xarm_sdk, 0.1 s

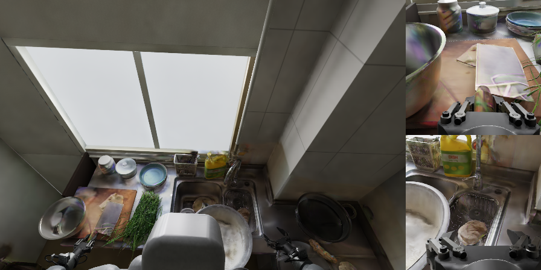R 297 -458 410, 75 30 -59, 38 -92 2, 89. L 279 537 290, 83 -8 -55, -10 -99 0, 32. Camera -58 -62 1542, 68 0 -73, 3 -100 3
right.set_servo_cartesian([297.4, -458.3, 409.6, 178.3, -53.9, 23.8])
right.set_gripper_position(850)
left.set_servo_cartesian([278.7, 537.3, 290.3, -179.6, -56.7, -6.3])
left.set_gripper_position(306)

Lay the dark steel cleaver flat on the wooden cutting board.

left.set_servo_cartesian([281.4, 535.2, 292.5, -179.8, -57.2, -6.2])
left.set_gripper_position(0)
